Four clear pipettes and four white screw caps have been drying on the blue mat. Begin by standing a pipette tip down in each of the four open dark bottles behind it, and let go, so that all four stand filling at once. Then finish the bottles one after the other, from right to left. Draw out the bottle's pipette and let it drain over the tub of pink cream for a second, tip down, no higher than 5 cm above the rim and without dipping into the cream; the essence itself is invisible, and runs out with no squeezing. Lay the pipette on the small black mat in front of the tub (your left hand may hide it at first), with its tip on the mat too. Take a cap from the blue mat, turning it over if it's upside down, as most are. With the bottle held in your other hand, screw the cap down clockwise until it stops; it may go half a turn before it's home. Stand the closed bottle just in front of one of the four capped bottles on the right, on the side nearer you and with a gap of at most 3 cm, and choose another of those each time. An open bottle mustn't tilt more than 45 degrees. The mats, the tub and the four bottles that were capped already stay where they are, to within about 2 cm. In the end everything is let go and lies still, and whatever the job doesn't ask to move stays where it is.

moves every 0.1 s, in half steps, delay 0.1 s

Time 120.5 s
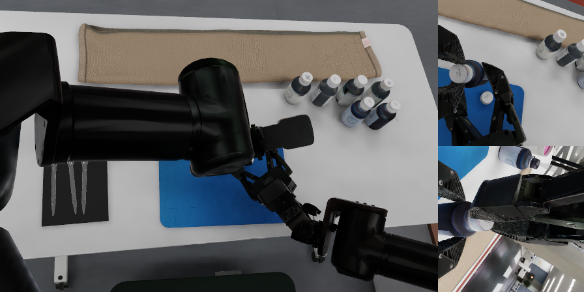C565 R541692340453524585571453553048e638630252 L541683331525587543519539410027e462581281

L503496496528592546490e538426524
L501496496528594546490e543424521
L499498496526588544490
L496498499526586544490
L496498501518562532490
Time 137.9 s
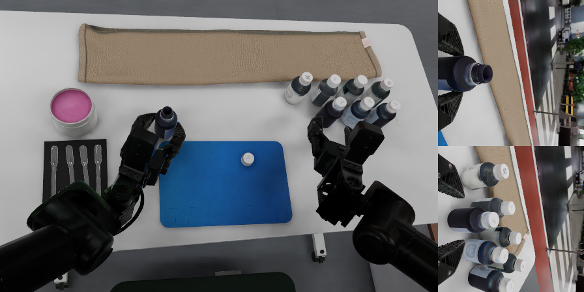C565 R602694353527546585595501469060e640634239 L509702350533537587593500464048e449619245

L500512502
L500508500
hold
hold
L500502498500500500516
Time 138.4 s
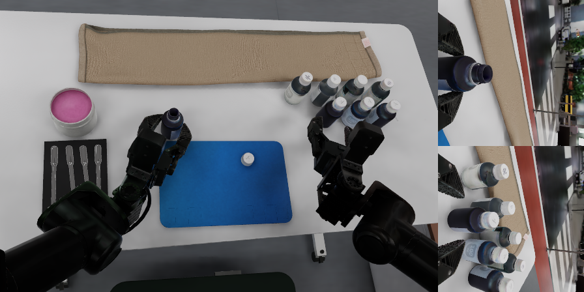C565 R602694353527546585595501469060e640634239 L510703350533537587594500465048e451621245

L500502498500500500516
L500502498500500500513
L500500500500500500506
hold
hold
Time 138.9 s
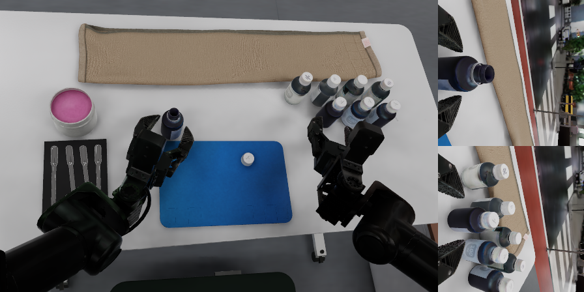C565 R602694353527546585595501469060e640634239 L510704350533537587594500465062e451621245

hold
L498492491
L493486482
L482476460
L477468442498498500500
L497476444483484495500
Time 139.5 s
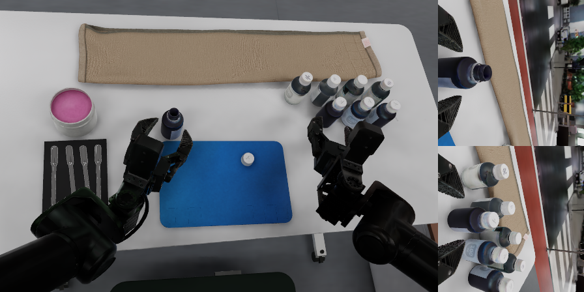C565 R602694353527546585595501469060e640634239 L508700345532537587594500465062e447619243

L523484456471472490500
L566484474461460480493
L580494489452448476493
L603490496450448474490
L602490500450446476493
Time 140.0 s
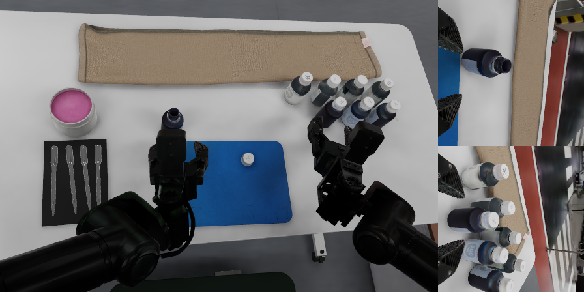C565 R602694353527546585595501469060e640634239 L516701335507565576598482507057e449619244

L597490503452444476491e611552545
L595492503452444476494e624548541
L589502495448442475492
L588502497448440475494
L586500501449442478492
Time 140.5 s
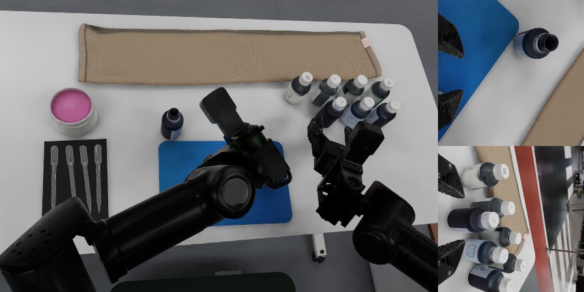C565 R602694353527546585595501469060e640634239 L539702332493594534574482564045e477628256

L582498500451444478494
L558498503464460485494
L538496505477474491500e547464540
L513498505491486496500e513474527
L497494514
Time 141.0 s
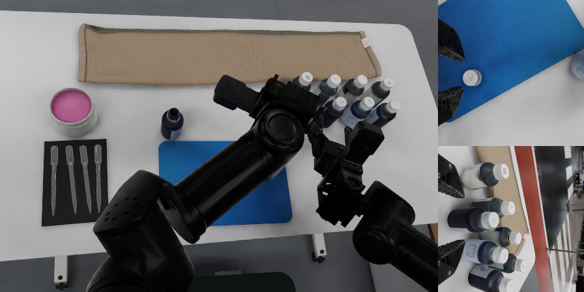C565 R602694353527546585595501469060e640634239 L555702330501600499544500590037e500624266

L497498504
L496498501
L496498501
L496500501
hold
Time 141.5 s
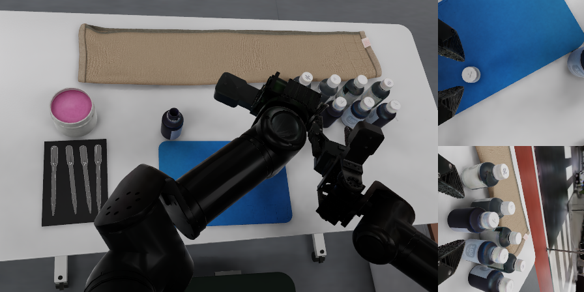C565 R602694353527546585595501469060e640634239 L555702331501600500543500590037e500623267

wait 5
L500506502
L500512502
L502526502
L504538501e507486514
L503538496e505484515
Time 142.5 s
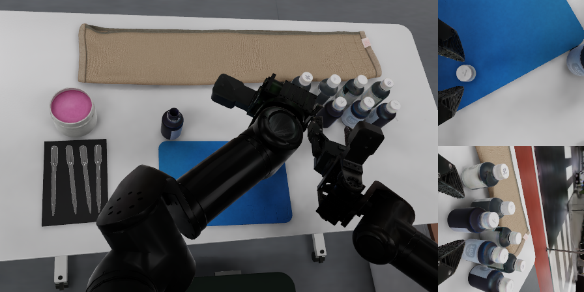C565 R602694353527546585595501469060e640634239 L555706331501600500543500590037e501623267

L491530506
L495522505
L502516498
L502506502
Le500486512
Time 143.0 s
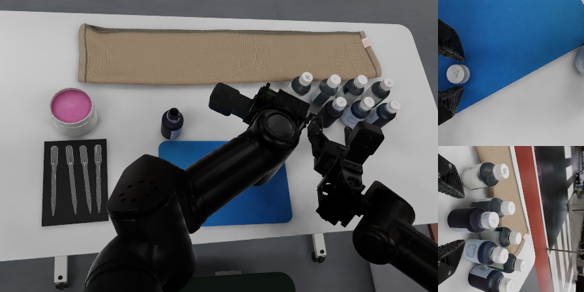C565 R602694353527546585595501469060e640634239 L554712332501600500543500590037e501621269

L504500501e497486514
L495498507
L497500504502502502480
L500500500500500500480
L503496496498500500485
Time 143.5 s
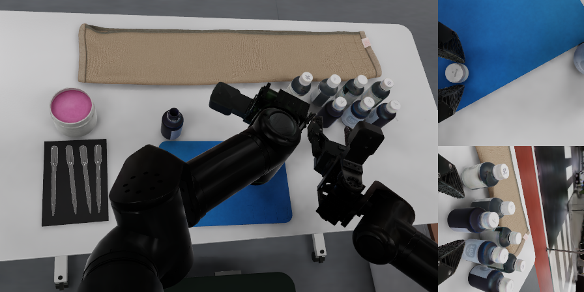C565 R602694353527546585595501469060e640634239 L554712332500600500544500590030e501619271

L502490498500500500491e491486513
R482502496502494500500 L498462502502500498491e470482518
R466502495502488498500 L486438509506500501491
R427506486502476500500 L470414508509498496490
R393506483502466500500 L458400506514496491490
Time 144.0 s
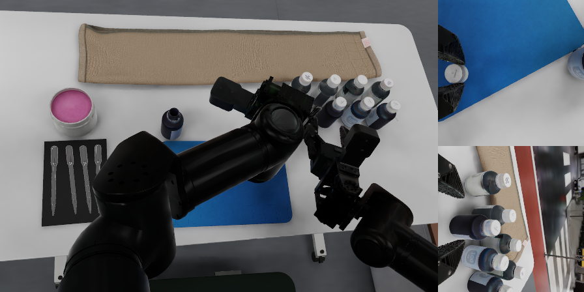C565 R597694352521544587597501476060e639634239 L553704331501600501543499590027e493616273

R375504481502460500500 L435396510521492486490
R369502482504458501500 L425398506526492483490e365476473
R369500482506458501500e475510503 L411410499527490479490e358476454
R369504480504458501500e471512504 L404414499529490479490
R374508479502460500500 L398434498529488479490
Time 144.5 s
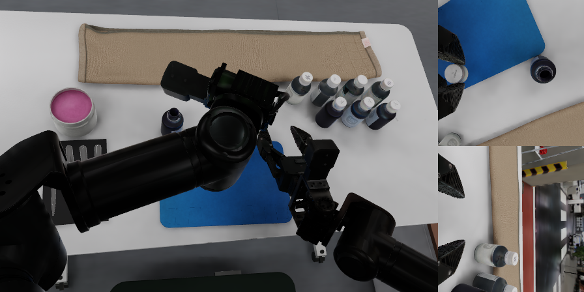C565 R564695347487541590599501513060e636635240 L535678333515596523534473590027e463612266

R373506481504460501500 L401452495529488479490
R371502483504460501500 L423480489519490485490
R371502483504460501500 L447496488510494490490
R376500486506460501500 L478504489503498495490
R382502487506462499500 L489504496
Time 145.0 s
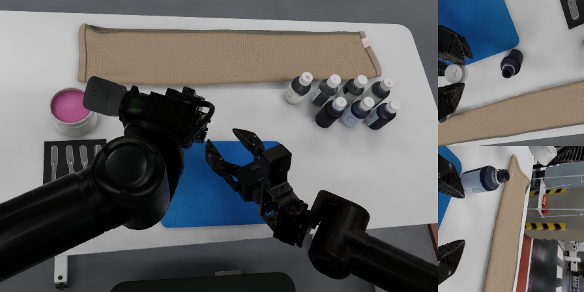C565 R531697341454539580587502549060e627637246 L517669334526587543521452585027e442609247

R418500494504474499500e457502520 L503502496
R445496499502484500500e469502512
R479500502
R493500503
hold
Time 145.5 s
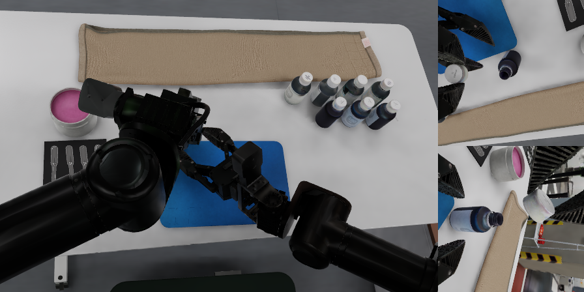C565 R515697339441537572577501563060e619637250 L516669333526587543521452585027e441609246

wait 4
R495504507
R491506513
R480510529
R469516541
R466516546
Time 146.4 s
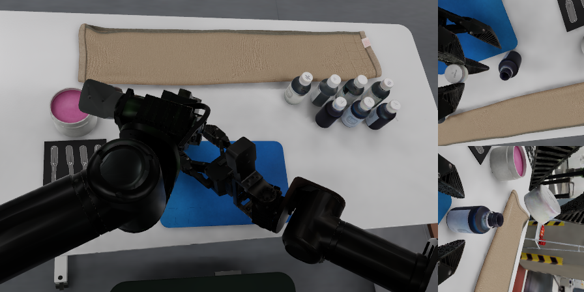C565 R512700343441537571577500564060e615637252 L516669333526587543521452585027e441609246

R467514542
R477510532
R486506522
R496502511
R499498506e501492516
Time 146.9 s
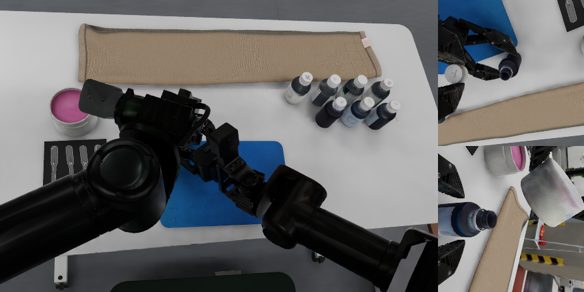C565 R506703350441537571577500564060e602635257 L516669333526587543521452585027e441609246

R502498502500500500470e505492515
R504498503502498498470
R504498503502502500477
R502498502500502500483
R500492498500500500483
